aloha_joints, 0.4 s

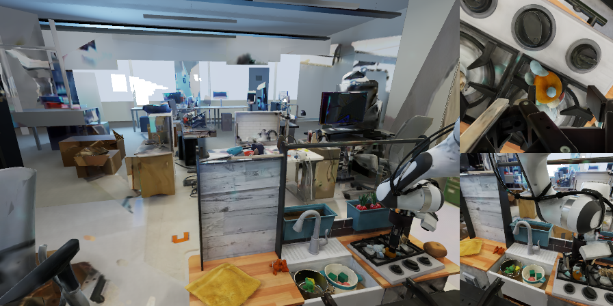R joints -32 61 4 -87 -8 146 -60, 596 -313 85, -3 1 -100, -60 80 2, 58. Camera -41 463 711, 95 -13 -28, -14 -99 0
[-0.555, 1.060, 0.075, -1.510, -0.136, 2.541, -1.053, 0.65]

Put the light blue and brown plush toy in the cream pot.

[-0.547, 1.156, 0.070, -1.407, -0.132, 2.561, -1.046, 0.64]
